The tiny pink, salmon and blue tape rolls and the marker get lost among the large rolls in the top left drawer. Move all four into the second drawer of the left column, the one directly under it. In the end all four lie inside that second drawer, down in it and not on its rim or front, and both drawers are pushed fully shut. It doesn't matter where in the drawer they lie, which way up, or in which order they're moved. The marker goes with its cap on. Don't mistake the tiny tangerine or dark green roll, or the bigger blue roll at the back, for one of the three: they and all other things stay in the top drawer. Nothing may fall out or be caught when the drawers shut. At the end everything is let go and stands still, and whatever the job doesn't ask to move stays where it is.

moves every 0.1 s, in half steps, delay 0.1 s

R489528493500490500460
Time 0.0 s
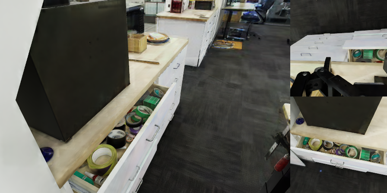C534 R577509416503596528445526420088e658436311

R481556488500482500460
R474574485500480502461
R485546494500486502471
R485538494500486502481
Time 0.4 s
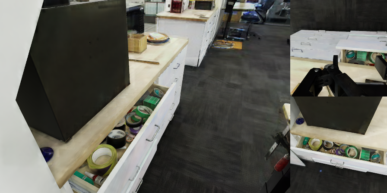C534 R574520414500596528455525414060e658436312

R481548488500480500491
R472572485500478502500
R481548492502486502500
R485540494502486502500
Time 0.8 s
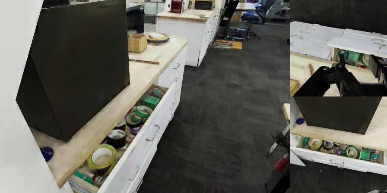C534 R570531411496596528467525409046e656436314

R483548488500482500500
R476570484500480502500
R481550494500486502500
R483540494502486502500
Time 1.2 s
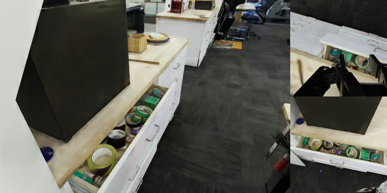C534 R566542409492596528478526406046e652436317

R481548488502482502500
R474570485500478502500
R483550492500486502500
R483540496502486502500
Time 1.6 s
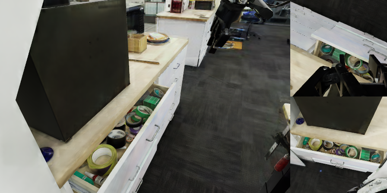C534 R562553406488595527490526404046e647437320

R479548488502480502500
R474572485502478502500
R481548494500486502500
R483538494502488502500
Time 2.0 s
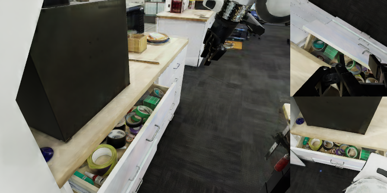C534 R558564404484595527503528404046e640438324

R481546488502482502500
R474572483502478502500
R481552492502486502500
R481540494502486502500
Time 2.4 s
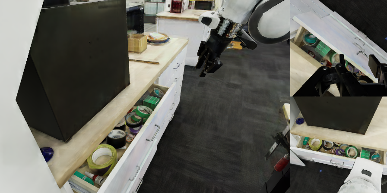C534 R554576401480595526515529405046e631441329

R479544490504482500500
R474568485504480502500
R481550492502486502500
R483542494502486502500
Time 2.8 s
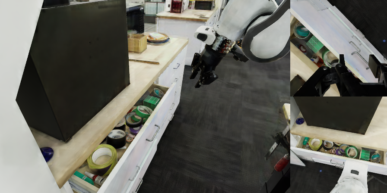C534 R550586398477594525527531409046e622445334

R479546494504482500500
R472570485504478502500
R479550492502486502500
R483540496504486500500
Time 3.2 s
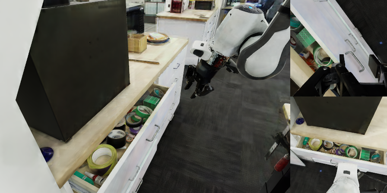C534 R546598396473593524538533414046e613452339

R479544492506482499500
R472570483504480500500
R481552494502486502500
R482540500504486500500
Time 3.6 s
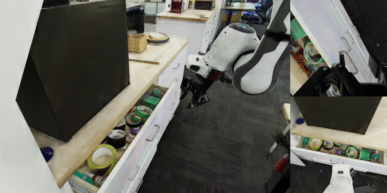C534 R542609393471593523549535420046e604460343

R479544490506480499500
R472570483506478499500
R479550492504486502500
R482540498504488500500
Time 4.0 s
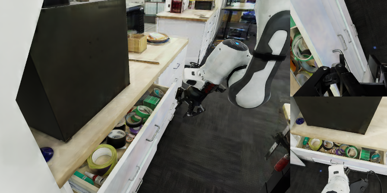C534 R538620391468592522559537428046e596469346

R481546492506482499500
R474570485506478499500
R479552492504486502500
R482540498504486500500
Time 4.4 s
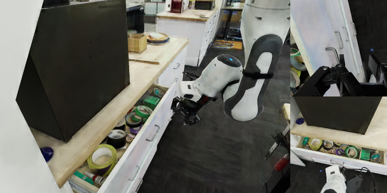C534 R534631388466592521568539438046e589480347

R479544494506482497500
R474570487506480497500
R479552490504486500500
R481542494504486500500
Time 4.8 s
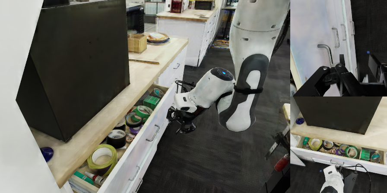C534 R530642386465592519576540448046e584491347

R479546494506482499500
R472568487506478499500
R479552490504486500500e489552505
R481520506
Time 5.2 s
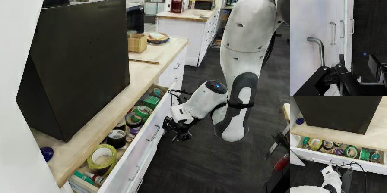C534 R526653383464591518582541460046e580501347

R478500517
R477502515
R479506508
R483504506
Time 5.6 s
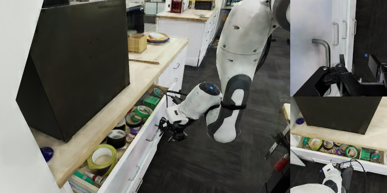C534 R522654386464591518582540460046e580504348

R481500508
R479500510
R473500513
R456498521501500506500
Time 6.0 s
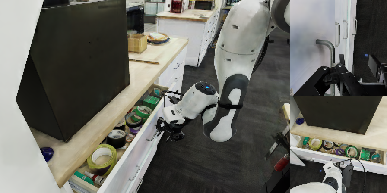C534 R520655387465592518583540460046e581505349

R446496526503500506500
R441496529503500506500
R444496526503500506500
R446496524501500506500
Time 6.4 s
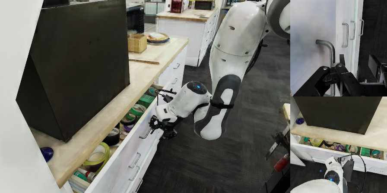C534 R511655391463591519582542461046e581508351

R448498524503498506500
R452498523
R458498521
R466498516500500504500
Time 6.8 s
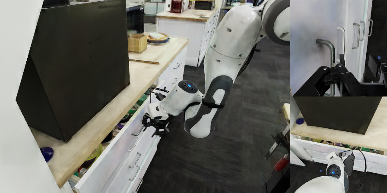C534 R502655395460590520581544462046e582512353

R477498511
R481498508
R483498508
R479498510
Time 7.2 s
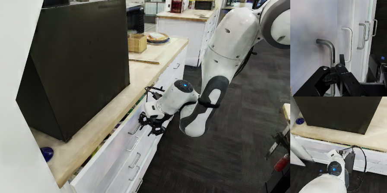C534 R499655397459589520580545461046e582515354

R477496511
R483496508
R485496508502500504500
R485496508
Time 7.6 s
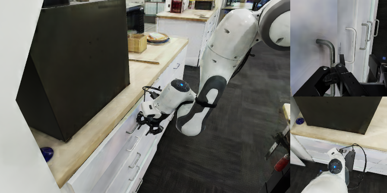C534 R496655398459589520580545462046e583516355

R487496507
R489496505
R492494503
R492496503
